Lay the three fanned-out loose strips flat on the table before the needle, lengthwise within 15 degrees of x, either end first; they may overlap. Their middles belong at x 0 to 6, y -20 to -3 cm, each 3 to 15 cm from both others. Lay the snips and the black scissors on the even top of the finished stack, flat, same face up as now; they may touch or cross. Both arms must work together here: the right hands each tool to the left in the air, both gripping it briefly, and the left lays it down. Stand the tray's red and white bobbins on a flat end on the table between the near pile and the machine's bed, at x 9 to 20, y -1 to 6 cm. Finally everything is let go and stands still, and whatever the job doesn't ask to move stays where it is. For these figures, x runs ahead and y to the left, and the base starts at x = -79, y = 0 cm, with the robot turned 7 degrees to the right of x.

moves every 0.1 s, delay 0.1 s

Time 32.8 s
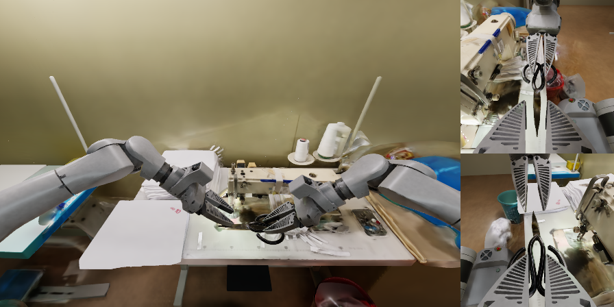C532 R529632348431572506511502599029e619577262 L497627350570571499499500400039e390552284 E500533

L522522498
L521522499
L515517499
L510511499
L504506500500500501461
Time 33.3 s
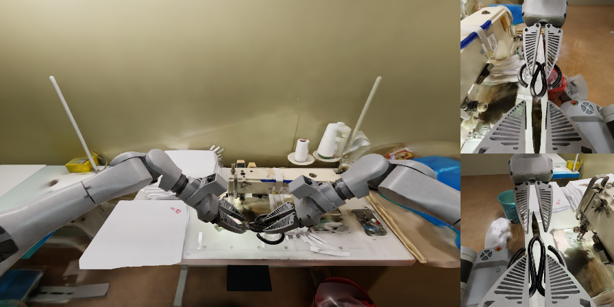C532 R529632348431572506511502599029e619577262 L506635349571571499499500400039e394558288 E500533

L500504500500500501461
L499502500500500501482
L499502500500500500482
L499502501500500500482
L499502501
L498502500
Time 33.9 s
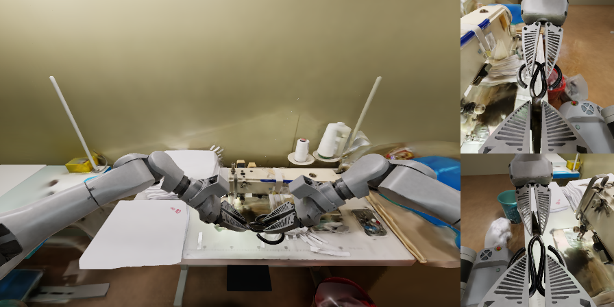C532 R529632348431572506511502599029e619577262 L507636349571571499499500400019e395559288 E500533

L498501500
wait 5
R499499500500500501517
R499499500500500501517
R500500500500500500516
hold
hold
